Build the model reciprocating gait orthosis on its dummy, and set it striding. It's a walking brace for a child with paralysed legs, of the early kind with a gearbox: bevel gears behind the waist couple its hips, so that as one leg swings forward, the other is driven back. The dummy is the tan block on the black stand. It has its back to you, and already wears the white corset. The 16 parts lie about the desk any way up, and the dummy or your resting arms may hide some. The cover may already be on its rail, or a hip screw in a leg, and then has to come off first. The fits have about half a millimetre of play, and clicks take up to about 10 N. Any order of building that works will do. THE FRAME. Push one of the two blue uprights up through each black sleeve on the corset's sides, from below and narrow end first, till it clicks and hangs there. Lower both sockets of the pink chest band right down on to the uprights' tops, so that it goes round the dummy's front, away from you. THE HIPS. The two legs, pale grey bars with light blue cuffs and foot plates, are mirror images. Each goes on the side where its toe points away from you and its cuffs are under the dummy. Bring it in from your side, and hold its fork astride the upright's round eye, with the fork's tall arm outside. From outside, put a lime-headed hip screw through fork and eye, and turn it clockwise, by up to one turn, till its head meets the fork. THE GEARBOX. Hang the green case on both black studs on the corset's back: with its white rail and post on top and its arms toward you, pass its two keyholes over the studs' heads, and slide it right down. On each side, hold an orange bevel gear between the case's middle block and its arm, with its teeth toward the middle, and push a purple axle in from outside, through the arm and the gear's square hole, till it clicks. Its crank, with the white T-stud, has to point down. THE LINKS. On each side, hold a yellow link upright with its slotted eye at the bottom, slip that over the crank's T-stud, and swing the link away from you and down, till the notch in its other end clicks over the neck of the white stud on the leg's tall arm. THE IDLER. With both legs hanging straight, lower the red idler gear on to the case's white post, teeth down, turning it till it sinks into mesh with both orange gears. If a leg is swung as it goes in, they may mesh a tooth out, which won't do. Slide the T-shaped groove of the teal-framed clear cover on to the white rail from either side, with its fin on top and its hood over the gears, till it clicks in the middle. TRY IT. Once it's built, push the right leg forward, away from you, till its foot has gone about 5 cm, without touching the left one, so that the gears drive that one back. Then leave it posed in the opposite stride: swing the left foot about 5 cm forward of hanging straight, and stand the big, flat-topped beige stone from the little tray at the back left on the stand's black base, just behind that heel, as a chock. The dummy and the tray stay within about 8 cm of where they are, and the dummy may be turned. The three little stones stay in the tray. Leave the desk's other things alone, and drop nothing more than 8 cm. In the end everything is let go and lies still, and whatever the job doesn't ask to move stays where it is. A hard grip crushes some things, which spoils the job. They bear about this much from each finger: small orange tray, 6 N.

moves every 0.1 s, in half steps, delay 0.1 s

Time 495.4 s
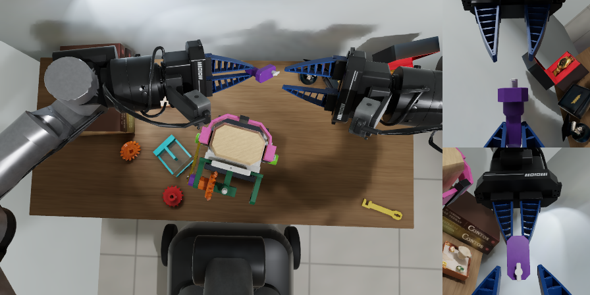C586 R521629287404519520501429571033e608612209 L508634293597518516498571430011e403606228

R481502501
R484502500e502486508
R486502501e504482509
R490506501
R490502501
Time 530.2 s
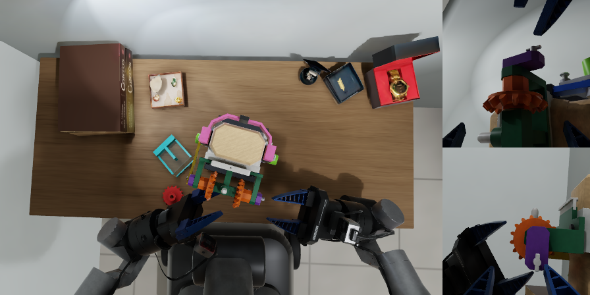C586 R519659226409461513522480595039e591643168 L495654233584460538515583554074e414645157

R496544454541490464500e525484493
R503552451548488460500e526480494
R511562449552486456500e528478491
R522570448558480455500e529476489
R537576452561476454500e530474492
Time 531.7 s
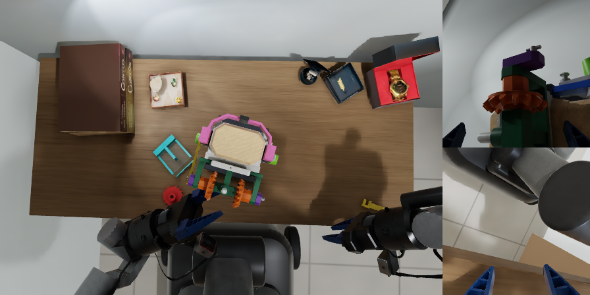C586 R569708208459589479430454445039e612622164 L495654233584460538515583554074e414645157

R600498543538448466500e517470498
R590490544532452468500e516472500
R579486543527458469500e513476501
R563482538521464475500e511480501
R548484532515472481500e508484502
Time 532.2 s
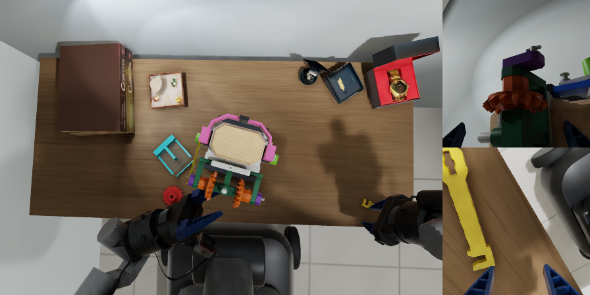C586 R591706219492600495454492411039e615615164 L495654233584460538515583554074e414645157

R535486524511480485500e506488501
R519492515508488491500e502494501
R506498506502494497500e500498500
hold
hold
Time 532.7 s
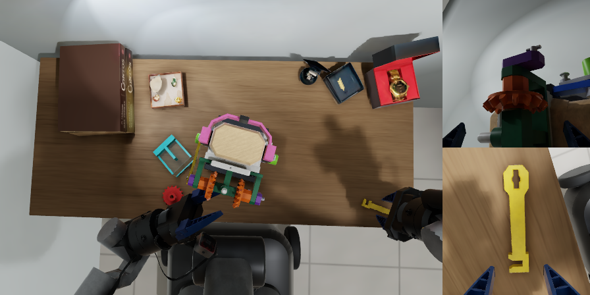C586 R596704223500600500463500407039e616614164 L495654233584460538515583554074e414645157

hold
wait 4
R500508500500500500493
R500516500500500500493
R500518500
R500516500
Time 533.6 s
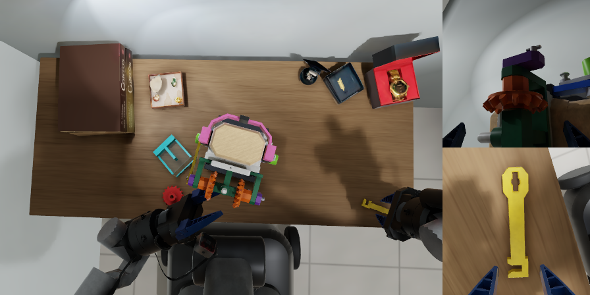C586 R596706222500600499464499407033e616615164 L495654233584460538515583554074e414645157

R499514502
R497512501
R497512501
R499512502
R499510502
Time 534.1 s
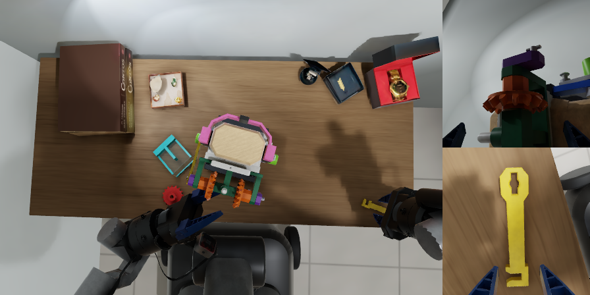C586 R596709222500600499463499407033e615616164 L495654233584460538515583554074e414645157

R499510502
R499510502
R499510502
R499510502
R499508502
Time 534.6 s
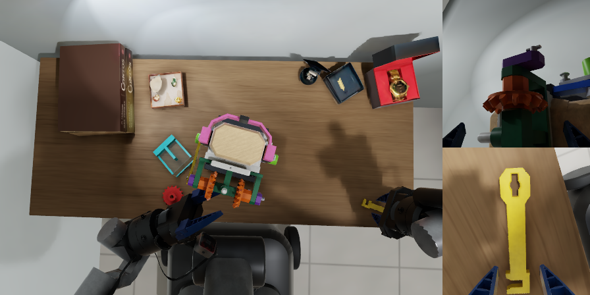C586 R596712222500600499463499407033e614618164 L495654233584460538515583554074e414645157

R499508502
R499510502
R500510500
R499510502
R499508502
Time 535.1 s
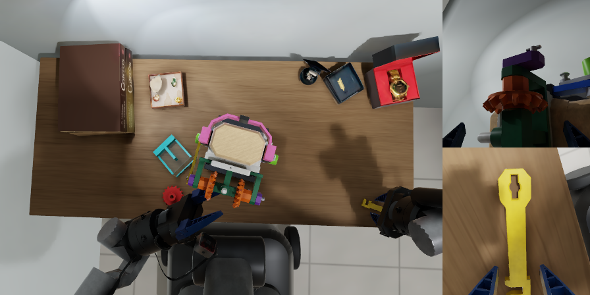C586 R596714222500600499463499407033e614619164 L495654233584460538515583554074e414645157

R499504502
hold
R499500502503500499467
R499500502502500501467
R498500499500500500482
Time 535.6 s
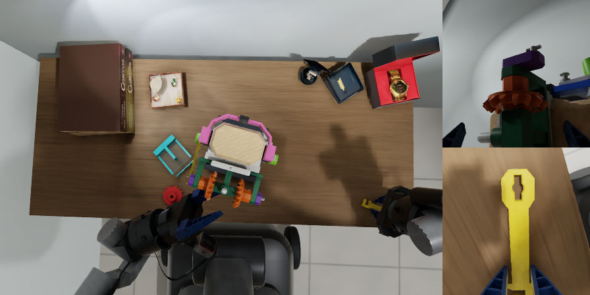C586 R596714222500600500464500407013e614619164 L495654233584460538515583554074e414645157

R500500500500500500488
R500500500500500500488
R500500500500500500488
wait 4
R500488500
R500476500
R502478501
R502478501
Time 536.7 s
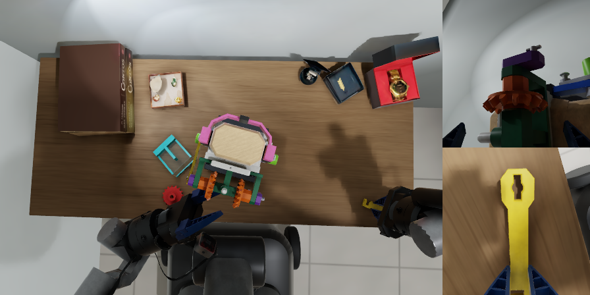C586 R596711223500600500464500407013e614618164 L495654233584460538515583554074e414645157

R501474498
R503470499
R503474499
R503486502
R502496501
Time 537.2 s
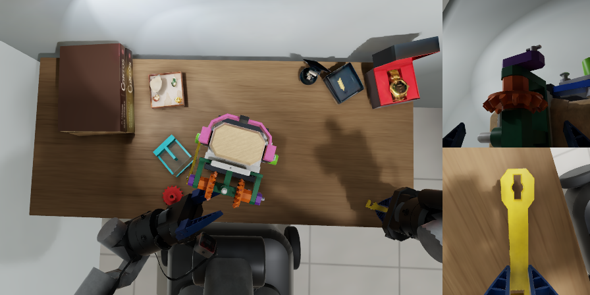C586 R596706223500600500464500407013e616615164 L495654233584460538515583554074e414645157

hold
hold
R493496501500500504490e501500498
R465488501500500516490e496506495
R433476505499500530490e491514492
R406460511501502542490e487522490
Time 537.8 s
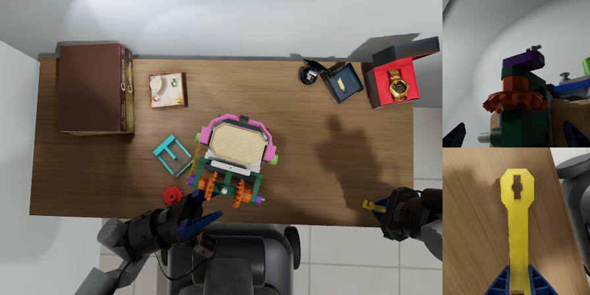C586 R585702223483599499464493407013e614617162 L495654233584460538515583554074e414645157

R394442520506500550490e485524487
R395426523510498552490e483526486
R402418523512498553490e481526485
R419416521513498546490e482522487
R444430517513498535490e485518489
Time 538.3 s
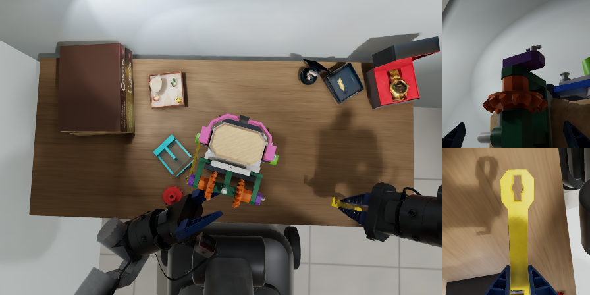C586 R560683228442581506472487405013e611622160 L495654233584460538515583554074e414645157

R468454512509498521490e492510493
R488482505502500508490e497504498
R499496502
hold
hold
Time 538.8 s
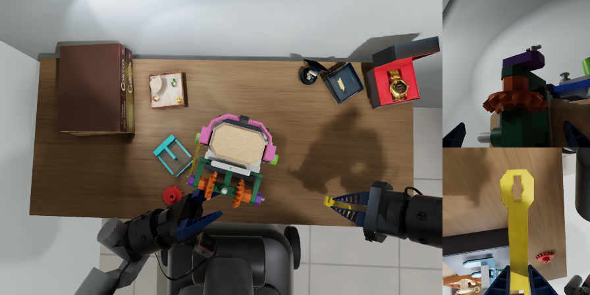C586 R557679228437577507473487405013e608625158 L495654233584460538515583554074e414645157

hold
R484494500503500506490e494506494
R440476496509496526490e482520487
R392446492515494550490e464534478
R366416493523496566490e451546470
R367390500528500573490e439548465
R388374508529506574490e435546468
